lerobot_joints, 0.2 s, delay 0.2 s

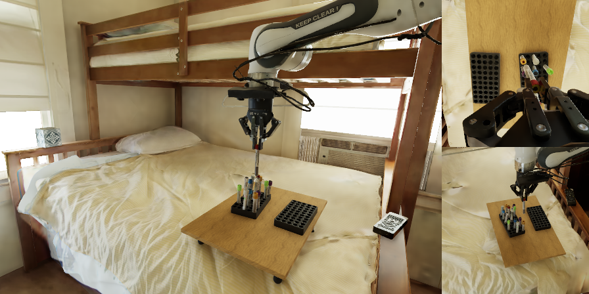R joints -14 14 16 -93 -4 106 78, 635 -3 461, -1 2 -100, 97 24 -1, 16. Camera 194 599 617, 69 -69 -22, -70 -71 3
{"j1.pos": -14.2, "j2.pos": 14.2, "j3.pos": 15.7, "j4.pos": -92.7, "j5.pos": -3.8, "j6.pos": 106.5, "j7.pos": 78.4, "grip.pos": 18}

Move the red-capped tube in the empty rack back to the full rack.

{"j1.pos": -10.6, "j2.pos": 29.6, "j3.pos": 15.8, "j4.pos": -82.6, "j5.pos": -9.3, "j6.pos": 111.4, "j7.pos": 79.9, "grip.pos": 0}
